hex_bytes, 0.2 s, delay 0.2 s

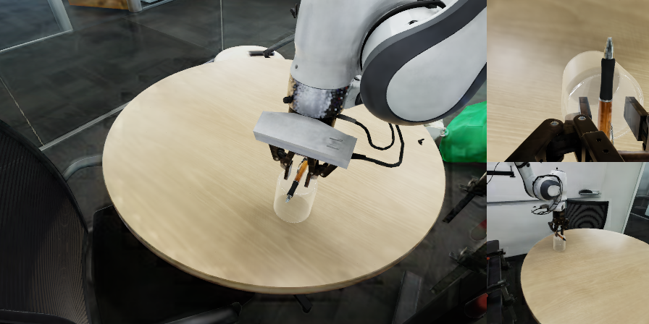R 111 406 371, 0 100 0, -89 0 45, 38. Camera 512, 1 70 71, 100 -1 0

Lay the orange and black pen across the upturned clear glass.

80380168D8067F77FD16E
